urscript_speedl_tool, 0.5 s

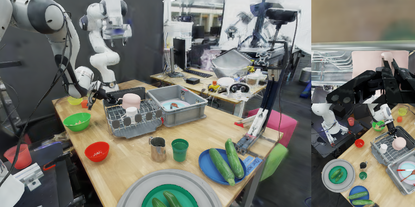R -272 421 937, 71 63 30, -37 -2 93, 7. Camera 534, -2 43 90, 100 5 0

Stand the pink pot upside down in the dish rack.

speedl(in_tool([0.021, 0.000, 0.007, 0.00, 0.31, 0.00]), a=5)
rq_move(255)
